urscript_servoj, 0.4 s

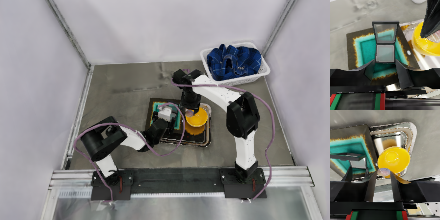R joints 38 115 99 -71 10 51, 304 -79 103, 14 -10 -98, -25 -97 6, 43. L joints -54 99 28 42 -30 -14, 288 41 37, 85 -33 -41, -37 -93 -1, 67. Camera -167 7 938, 50 4 -86, -1 -100 -5
servoj([0.6610, 2.0111, 1.7299, -1.2351, 0.1821, 0.8954]) # right
rq_move(130) # right
servoj([-0.9484, 1.7192, 0.4939, 0.7365, -0.5205, -0.2436]) # left
rq_move(58) # left

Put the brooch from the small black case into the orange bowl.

servoj([0.6306, 1.8589, 1.5360, -1.0787, 0.2052, 0.7825]) # right
rq_move(161) # right
rq_move(89) # left
